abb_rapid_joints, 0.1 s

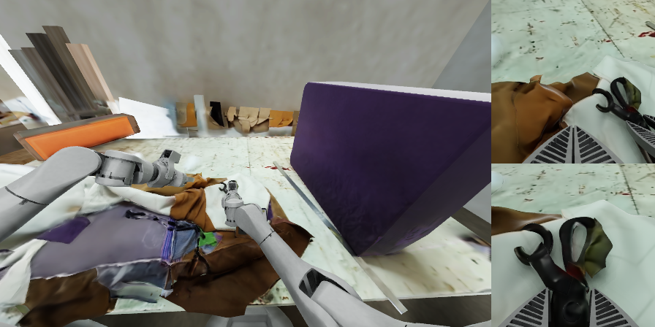R joints -39 8 -37 -87 28 -40 -42, 636 111 90, 78 14 -61, 12 -99 -7, 40. L joints 52 68 -11 -127 -102 60 35, 572 283 274, 69 -17 -70, -25 -97 0, 0. Base. Camera 58 24 711, 83 0 -55, 0 -100 0
T_ROB_R: MoveAbsJ [-38.7,8.2,-37.1,-87.4,28.4,-39.7,-42.0], vmax, fine, tool0;
T_ROB_R: g_MoveTo 39.8;
T_ROB_L: MoveAbsJ [51.7,68.4,-10.6,-126.7,-102.4,60.2,35.2], vmax, fine, tool0;
T_ROB_L: g_MoveTo 0.0;
Set_base [0.0,0.0,0.0];

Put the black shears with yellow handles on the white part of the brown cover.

T_ROB_R: MoveAbsJ [-37.9,7.3,-38.0,-86.5,29.6,-38.4,-42.2], vmax, fine, tool0;
T_ROB_R: g_MoveTo 0.0;
Set_base [-0.1,0.0,0.0];
